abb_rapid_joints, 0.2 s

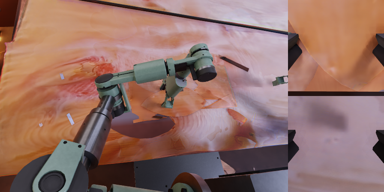R joints 116 -71 -65 -117 26 135 6, 400 -464 34, 24 -1 -97, -2 -100 1, 75. L joints 26 96 -29 -84 -57 115 5, 390 119 -3, 1 19 -98, -100 7 0, 75. Camera 38 296 755, 43 -11 -89, -11 -99 6
T_ROB_R: MoveAbsJ [115.9,-70.9,-64.6,-117.2,25.9,135.0,6.4], vmax, fine, tool0;
T_ROB_R: g_MoveTo 75.4;
T_ROB_L: MoveAbsJ [25.6,95.5,-28.7,-83.8,-57.3,114.7,5.0], vmax, fine, tool0;
T_ROB_L: g_MoveTo 75.4;

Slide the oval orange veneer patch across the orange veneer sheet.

T_ROB_L: MoveAbsJ [25.8,95.6,-28.7,-84.2,-57.4,114.8,5.1], vmax, fine, tool0;
